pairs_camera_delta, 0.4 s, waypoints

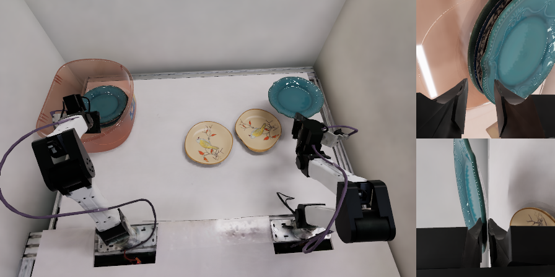R 346 -84 936, 36 -61 70, 3 76 65, 5. L -462 -64 1026, -36 -2 93, -5 -100 -4, 31. Camera 940, 0 -49 -87

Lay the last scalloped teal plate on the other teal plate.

R: position x=-165 y=+12 z=-71 rotation rx=+4.0 ry=-14.0 rz=-20.4 grip=-5 | L: position x=+21 y=-57 z=-144 rotation rx=+13.5 ry=+1.0 rz=+2.4 grip=+31
